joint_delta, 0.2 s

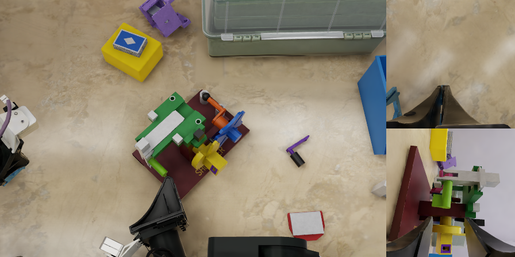R joints 84 134 46 89 67 -95, 193 63 74, 94 34 -3, 1 7 100, 45. L joints 28 80 42 -36 38 69, 257 357 58, 45 -45 -77, -72 -70 -2, 6. Camera 1 1 849, 38 1 -93, 0 -100 -1

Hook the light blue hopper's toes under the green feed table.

R500500500500500500501 L500493500485500500494
